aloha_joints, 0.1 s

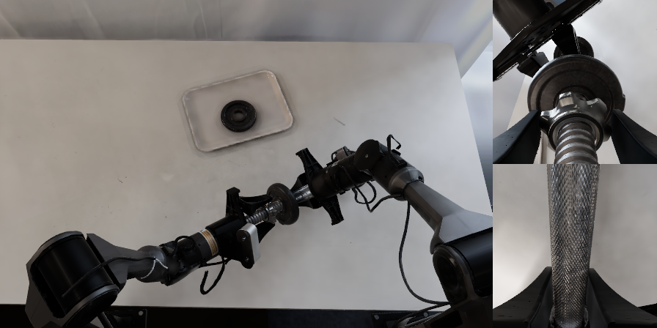R joints 11 100 -57 44 49 47, 280 -83 100, -1 53 -85, -85 -45 -27, 25. L joints -54 98 -20 7 -57 48, 232 -10 129, 52 -78 -33, -66 -12 -74, 55. Camera -14 21 930, 41 1 -91, 1 -100 -1
[-0.936, 1.708, -0.349, 0.125, -0.988, 0.832, 0.55, 0.189, 1.744, -0.990, 0.772, 0.850, 0.818, 0.25]

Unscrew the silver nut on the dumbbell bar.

[-0.914, 1.736, -0.338, 0.164, -1.050, 0.019, 0.51, 0.189, 1.744, -0.990, 0.772, 0.850, 0.818, 0.00]
